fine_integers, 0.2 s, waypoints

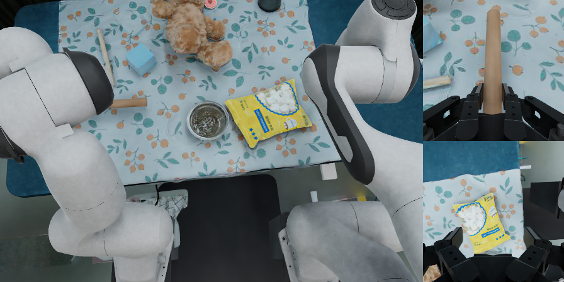R 332 -249 313, 2 2 -100, -100 2 -2, 85. L 405 407 67, 3 -56 -83, -100 -6 1, 26. Camera -49 29 1126, 30 1 -96, -1 -100 -1
33174,-24885,31310,-21852,22208,-57,8493,40532,40706,6689,19441,-18214,5928,2569

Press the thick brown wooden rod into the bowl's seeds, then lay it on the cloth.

33174,-24885,31310,-21853,22208,-57,8494,41128,40743,5890,19318,-18249,6109,17
